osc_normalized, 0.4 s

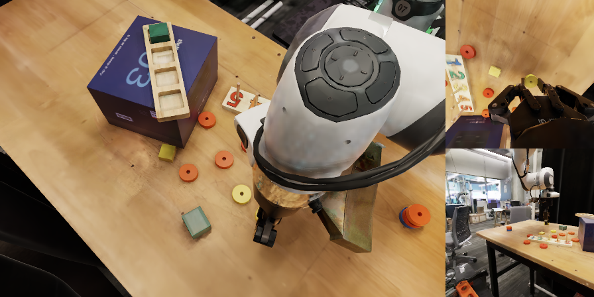R 685 151 54, 2 -1 -100, 87 49 2, 35. Camera 830 208 556, -30 -35 -89, -75 66 0

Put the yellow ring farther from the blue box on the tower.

[-0.227, 0.196, 0.043, -0.003, 0.005, -0.063, 1.00]
